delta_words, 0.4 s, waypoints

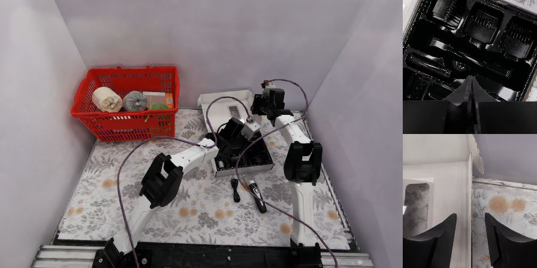R 299 752 767, -19 47 86, 98 11 15, 39. L 201 769 524, 66 61 44, 56 -1 -83, 0. Camera 858, 2 79 62, 100 -2 0

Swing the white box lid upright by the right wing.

R down 3 away 4 tipaway 1 close 1 L left 6 down 24 near 4 tipnear 1 tipleft 2
